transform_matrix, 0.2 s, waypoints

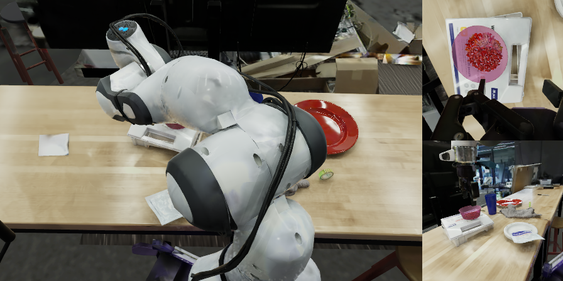R 365 436 178, 24 2 -97, -97 -6 -24, 88. Camera -212 1 908, 58 25 -78, 41 -91 0
matrix: 0.060 -0.969 0.242 0.365 -0.998 -0.057 0.016 0.436 -0.001 -0.242 -0.970 0.178; gripper: 0.088

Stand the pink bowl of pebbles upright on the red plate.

matrix: 0.058 -0.969 0.241 0.369 -0.998 -0.057 0.014 0.425 0.000 -0.242 -0.970 0.171; gripper: 0.048
